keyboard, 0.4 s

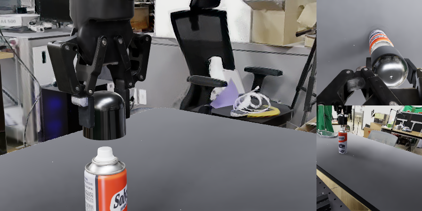R -64 147 571, 0 100 0, -68 1 -73, 52. Camera 355, 0 23 97, 100 0 0

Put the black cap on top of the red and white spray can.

> x40
